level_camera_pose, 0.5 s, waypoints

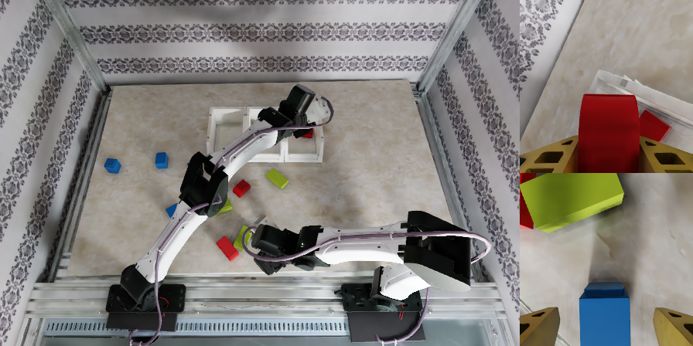R 22 922 281, -30 91 29, 72 1 70, 59. L 136 848 686, 41 64 65, 42 50 -76, 31. Camera 960, -1 87 49, 100 1 0
R505731320470591529572501570059 L534712422541564565542550424031

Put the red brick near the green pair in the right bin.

R507736320476593527572498570022 L533725421537570561539547421044
